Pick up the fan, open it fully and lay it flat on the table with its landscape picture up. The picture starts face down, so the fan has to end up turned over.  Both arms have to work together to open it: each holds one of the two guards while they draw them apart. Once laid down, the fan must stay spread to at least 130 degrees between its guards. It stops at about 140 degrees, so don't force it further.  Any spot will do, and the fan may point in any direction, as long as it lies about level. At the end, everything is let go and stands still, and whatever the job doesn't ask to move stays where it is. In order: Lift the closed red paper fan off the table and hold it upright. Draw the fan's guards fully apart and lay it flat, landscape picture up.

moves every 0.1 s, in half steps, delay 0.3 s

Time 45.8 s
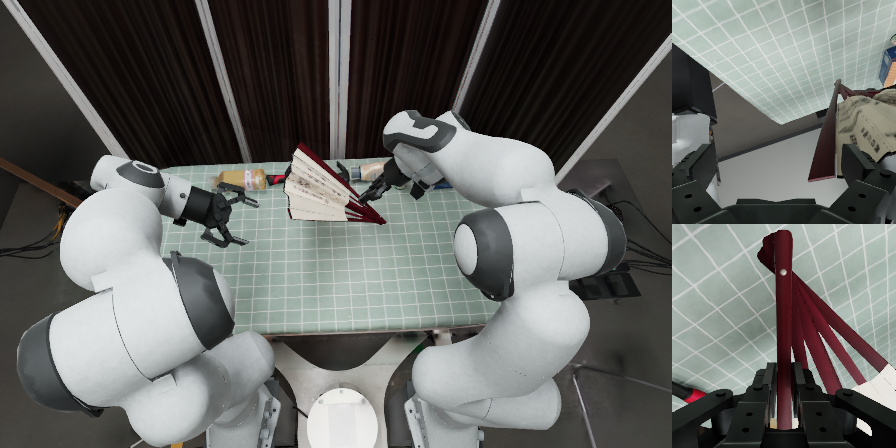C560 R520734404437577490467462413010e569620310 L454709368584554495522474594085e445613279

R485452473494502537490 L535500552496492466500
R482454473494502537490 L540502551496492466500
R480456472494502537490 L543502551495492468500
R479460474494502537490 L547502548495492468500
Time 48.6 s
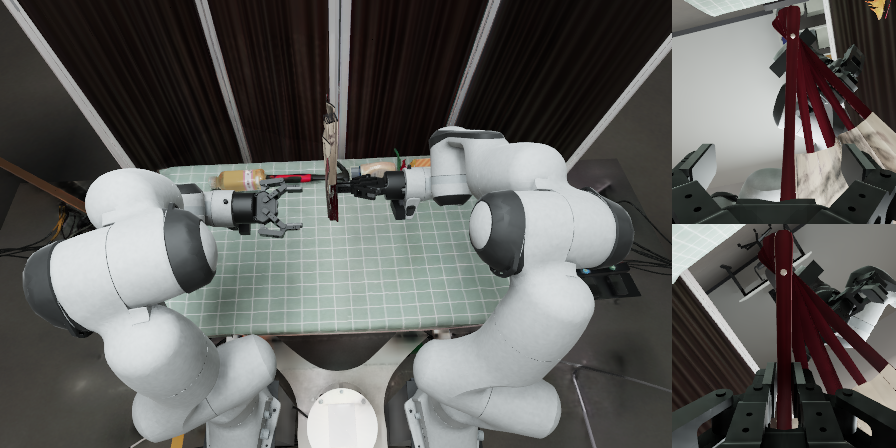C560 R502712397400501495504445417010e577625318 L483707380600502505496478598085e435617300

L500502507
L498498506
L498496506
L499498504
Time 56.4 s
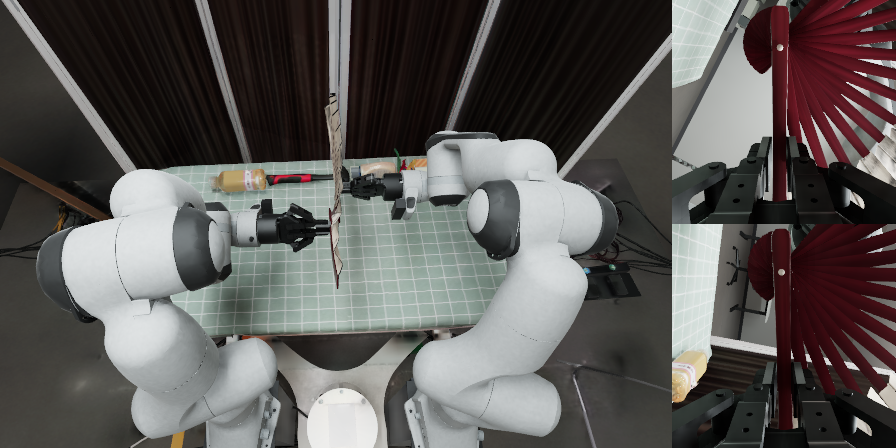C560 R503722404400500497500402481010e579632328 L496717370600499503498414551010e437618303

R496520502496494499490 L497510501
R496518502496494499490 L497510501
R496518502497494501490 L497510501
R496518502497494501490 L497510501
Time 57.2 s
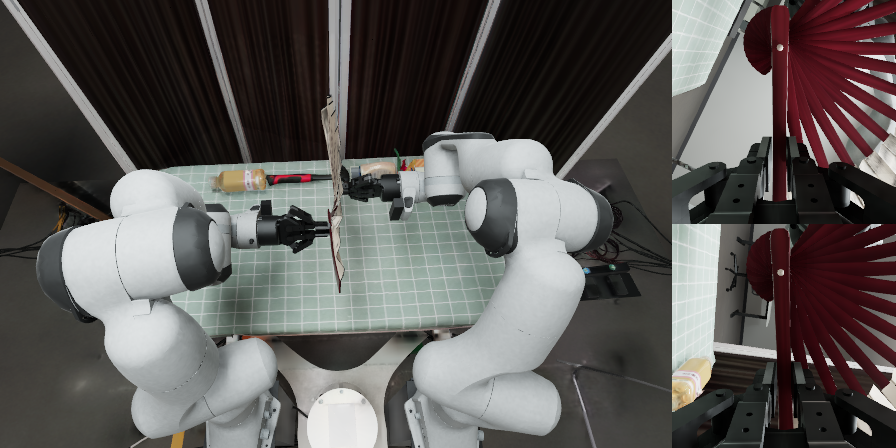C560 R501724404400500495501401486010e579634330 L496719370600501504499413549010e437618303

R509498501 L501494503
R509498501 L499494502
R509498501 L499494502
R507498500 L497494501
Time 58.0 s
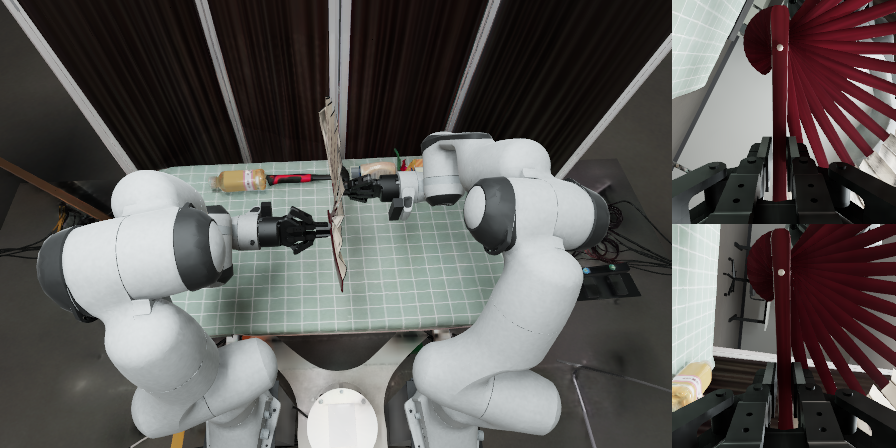C560 R501725405400499493502401486010e580635331 L496719370600501505498413550010e438618303

R506498499 L496496499
R506498499 L496496499
R506500499 L497498501
R504500498 L498498499
R504502498
R504502498
hold
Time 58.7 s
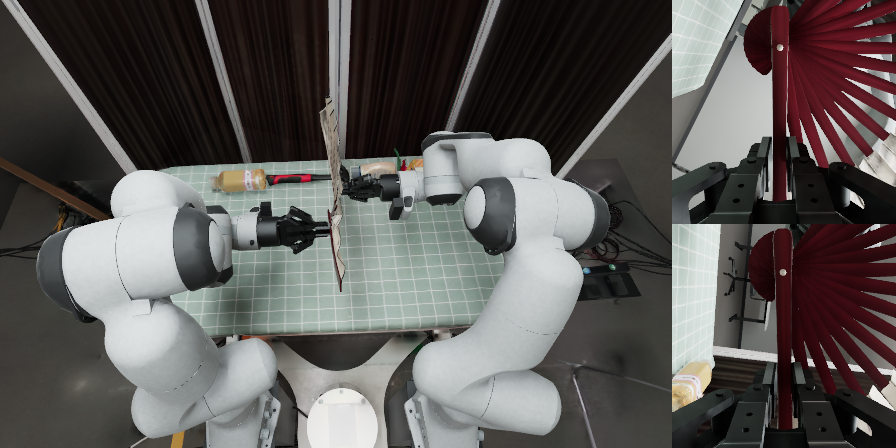C560 R502725405400499494502401486010e580635331 L496719370600500505497413550010e437618303

hold
hold
hold
hold
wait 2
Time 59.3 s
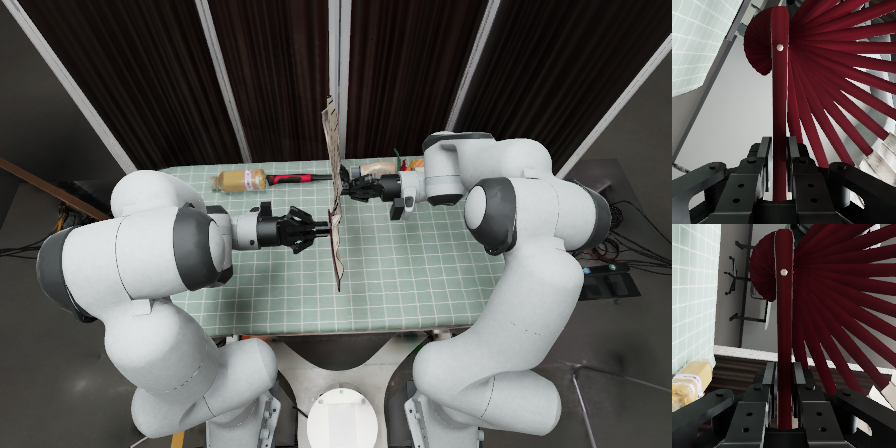C560 R502725405400499494501401486010e580635331 L496719370600500505497413550010e437618303

R498500499501500498514
R497500501501500498509
R497500501501500498509
hold
R496500499 L505502496
R496500499 L506502494
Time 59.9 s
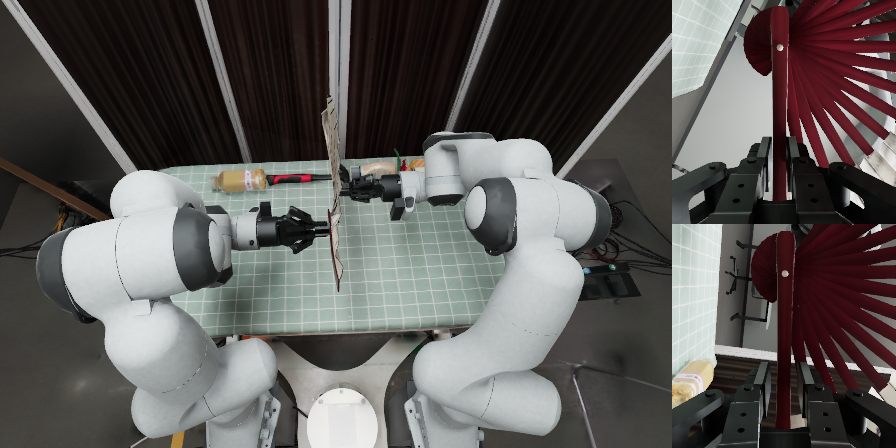C560 R502725405400500494501401486020e580635331 L496718370600500506497413550010e437617302

R496500499 L506502494
R496500499 L505502496
R496500499 L505502496
R496500499 L504502498
R521500502 L504502498
R545500504
R575496507 L493502503499506504490
R599492511 L487502505501508510490
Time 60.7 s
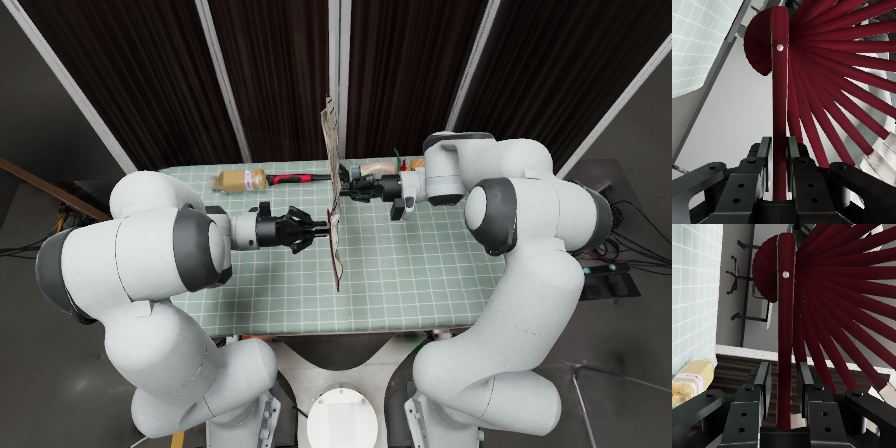C560 R502725404400500494501401486019e580635330 L496718370600500506497413550010e438617302

R603488512 L482504509500510514490
R605484513 L471502519500514522490
R600480512 L462502525499518526490
R592480514 L457500529498520528490
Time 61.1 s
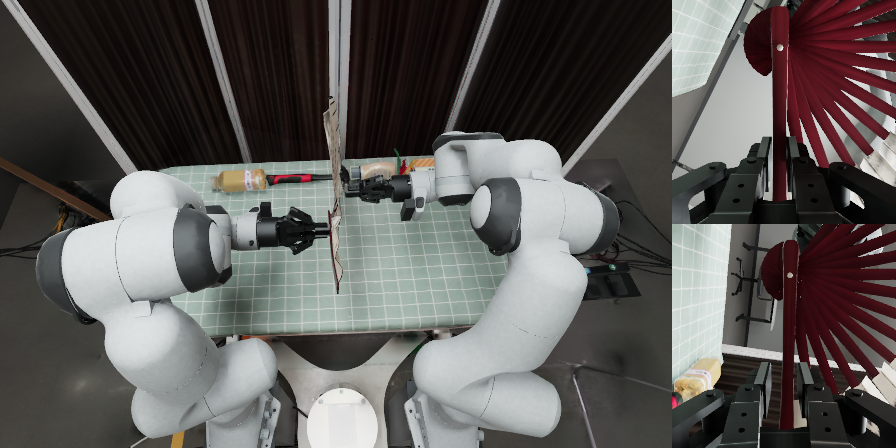C560 R511726404400502494499401485019e582634329 L496719369600502504500413549010e438617302

R592476514 L452500532499520531490
R594474515497498505500 L449504533499520531490
R590474513495498504500 L450506531499520531490
R594470515495498504500 L450508531499520531490
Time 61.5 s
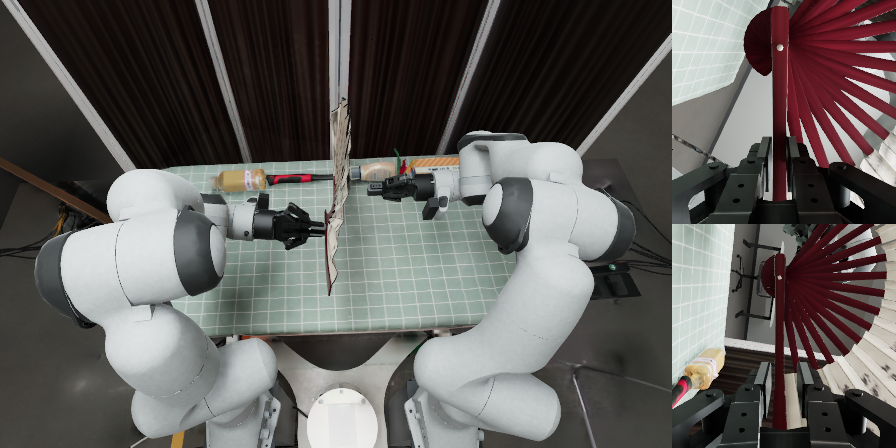C560 R527724405400502495499401483019e588634328 L492720371599515494516413547010e438617300

R595468513493498503500 L450510531500520532490
R592468514492498504500 L453512531502518530490
R588466513492498504500 L449516533504522534490
R583466513493498503500 L445520535504524537490
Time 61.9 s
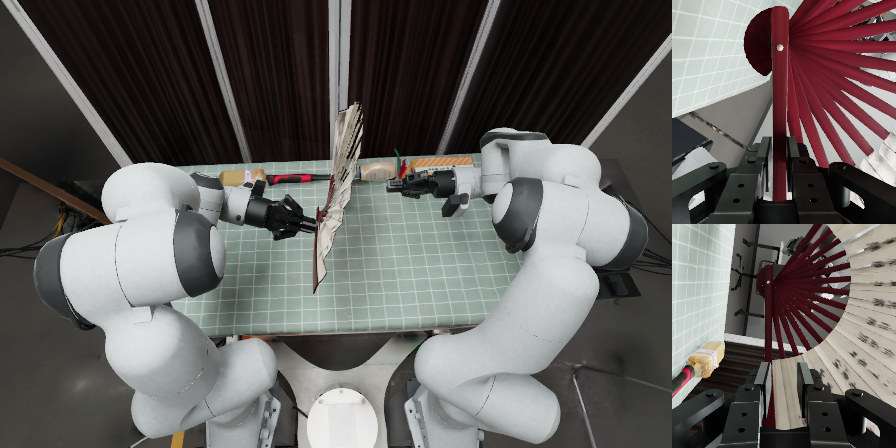C560 R539721406400502495499402483019e591634327 L487720373595528485532416543010e438617300

R558476510493496503500 L445526538508528539490
R537486510495496504500 L445528542509528540490
R516494508495496504500 L447534544511530541490
R507498507495496504500 L448538545512530539490
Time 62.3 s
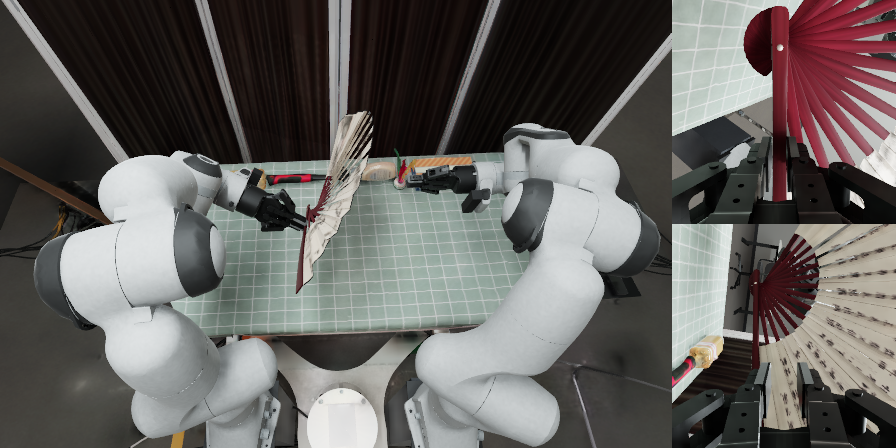C560 R551716406400501496499401483019e594634325 L479722376586545476551421535010e438617300

R506500506493496503500 L451542544513530538490
R506500506493496503500 L453546545513530538490
R506500506495496504500 L454552544516530537490
R506504506 L457554543517530536490
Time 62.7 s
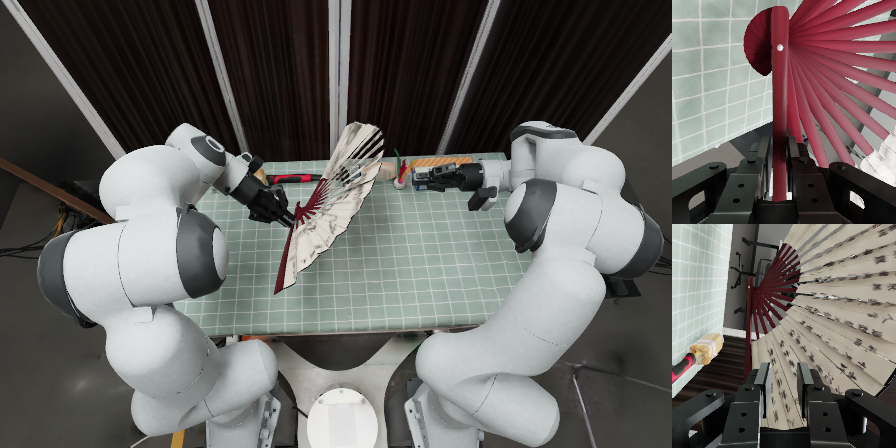C560 R554715407400501496499401483019e595635325 L471725379568566468573433517010e439617300

R506506506 L458556541521530533490
R504506505 L459556540522532532490
R502504501 L460558538523532530490
L460560534526534530490
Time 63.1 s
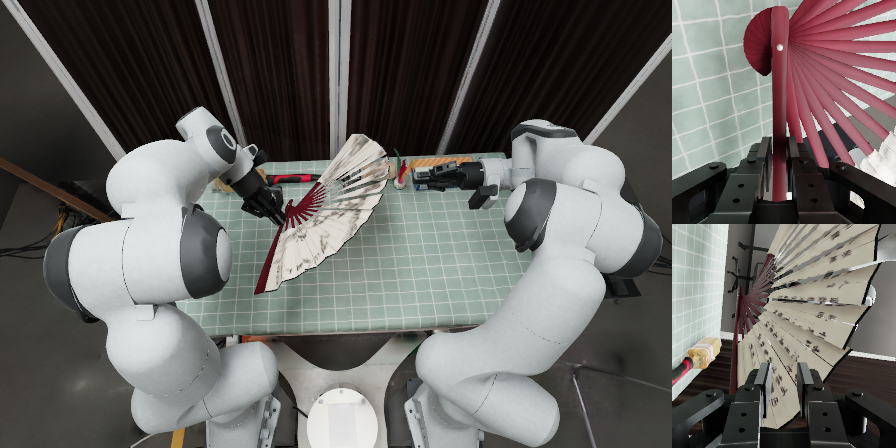C560 R554714407400500494501401485019e595635326 L465730383551579467584446501010e440617301

L464566529527534528490
R498496499 L466568523528534526490
R498496499 L467570516528534526490
R498496499 L469568513531534526490
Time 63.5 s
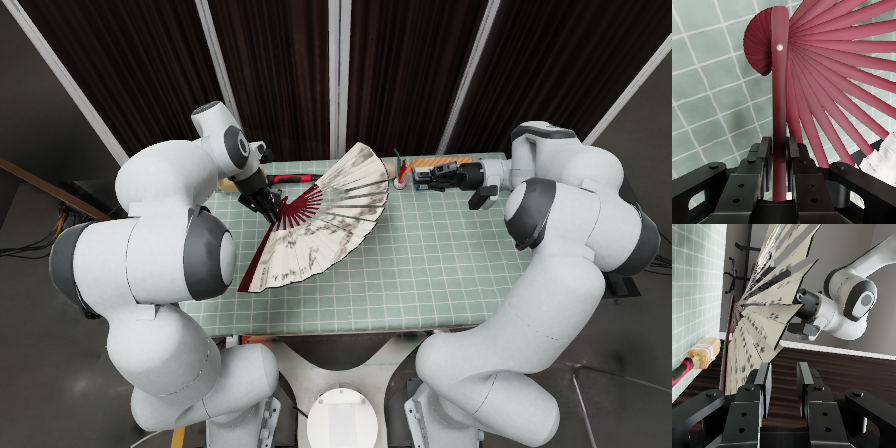C560 R555716408400499494502401486019e596637327 L459735388532591472591463481010e442617301

R499496497 L472566510532534524490
R499498497 L476564508533534522490
R499498497 L478564504533534522490
R499496497 L479564503534532521490
